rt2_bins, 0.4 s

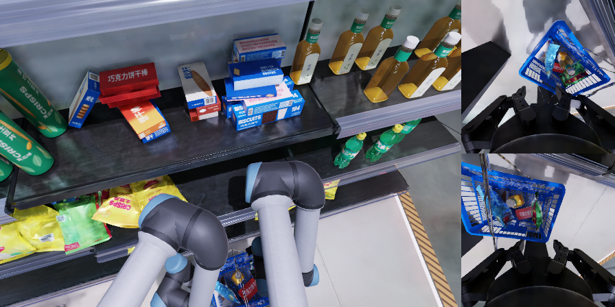R 256 -210 374, -24 -11 -96, 21 -98 6, 68. L 258 65 366, -37 -29 -88, 65 -76 -3, 68. Camera 159 -6 1631, 51 -15 -85, -28 -96 0

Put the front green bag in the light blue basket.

0 128 128 128 128 128 128 52 128 128 128 128 128 128 50
